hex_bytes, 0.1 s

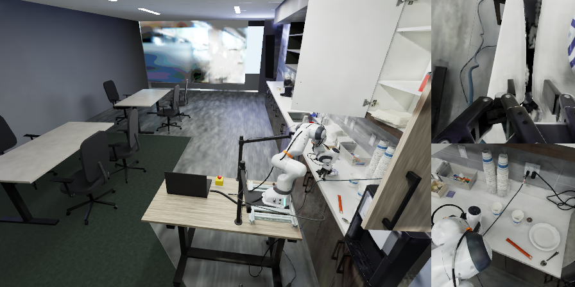R 1032 1177 1595, -1 97 23, 100 0 5, 37. Camera 1191, 0 46 89, 100 0 0

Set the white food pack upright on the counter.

8118007A3800800800927
